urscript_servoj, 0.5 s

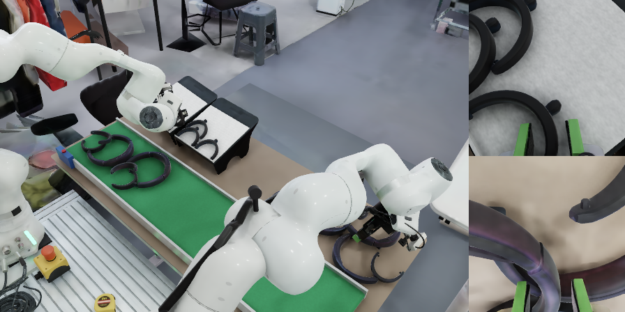R joints -1 44 -12 -71 27 100 74, 694 -447 44, -15 34 -93, -99 0 16, 31. L joints 28 13 -48 -127 88 128 -142, 624 339 94, 60 53 -60, 77 -58 26, 25. Camera -104 -720 1051, 52 52 -67, 71 -71 0
servoj([-0.0252, 0.7605, -0.2119, -1.2378, 0.4705, 1.7431, 1.2929]) # right
rq_move(159) # right
servoj([0.4888, 0.2311, -0.8301, -2.2181, 1.5316, 2.2312, -2.4697]) # left
rq_move(175) # left

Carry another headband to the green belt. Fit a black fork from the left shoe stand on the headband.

servoj([-0.0243, 0.7564, -0.2118, -1.2489, 0.4743, 1.7584, 1.2854]) # right
rq_move(255) # right
servoj([0.4861, 0.2342, -0.8288, -2.2165, 1.5349, 2.2285, -2.4726]) # left
rq_move(255) # left
